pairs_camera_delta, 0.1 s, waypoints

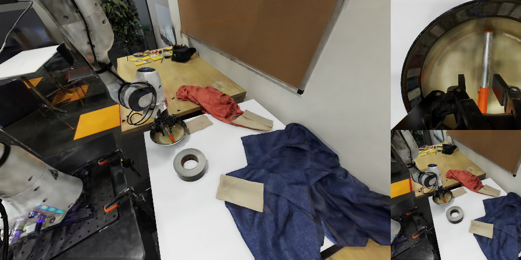R -156 12 792, 8 70 71, 86 -40 30, 39. Camera 603, -10 -70 -71

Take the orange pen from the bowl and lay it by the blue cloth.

position x=+9 y=+2 z=+10 rotation rx=+0.7 ry=+1.0 rz=-0.8 grip=+1
